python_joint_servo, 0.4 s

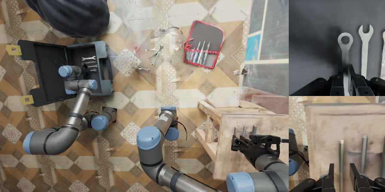R joints 13 -106 68 -52 -90 -84, 193 -534 555, 0 0 -100, 11 -99 0, 26. L joints 98 -83 131 -137 -89 -94, 389 470 36, 0 0 -100, 98 19 0, 10. Camera 470 -143 1175, -21 9 -97, 10 -99 -12
right.servo_j([0.229, -1.850, 1.185, -0.903, -1.571, -1.468])
right.gripper.move(0.026)
left.servo_j([1.714, -1.455, 2.287, -2.399, -1.560, -1.633])
left.gripper.move(0.010)

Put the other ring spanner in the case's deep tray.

left.servo_j([1.715, -1.429, 2.298, -2.434, -1.560, -1.633])
left.gripper.move(0.000)
